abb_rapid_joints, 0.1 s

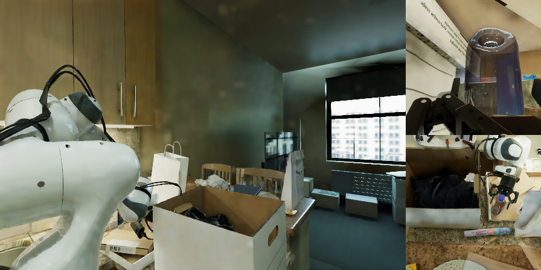R joints 81 61 -46 -109 -53 166 131, 573 335 69, 72 -28 -64, 34 94 -2, 85. Camera -106 -354 514, 80 59 0, 59 -80 -1
MoveAbsJ [81.3,60.9,-45.5,-109.5,-52.9,166.4,130.9], vmax, fine, tool0;
g_MoveTo 85.4;

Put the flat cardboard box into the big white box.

MoveAbsJ [82.1,60.0,-45.9,-110.5,-53.2,166.1,131.1], vmax, fine, tool0;
